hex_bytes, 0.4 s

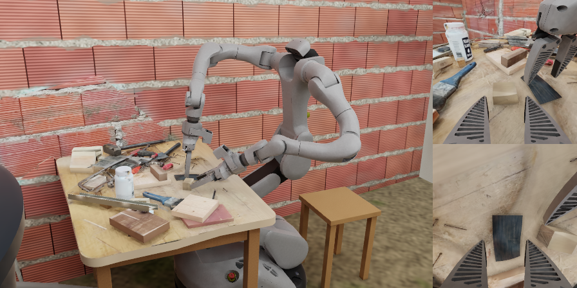R -136 779 1781, -14 99 -1, 5 0 -100, 81. L -86 783 1664, -82 52 25, 28 -1 96, 76. Camera 816, 0 34 94, 100 0 0

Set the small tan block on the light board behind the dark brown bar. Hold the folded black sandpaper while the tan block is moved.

80A8008428008008005057E2807845800800800591
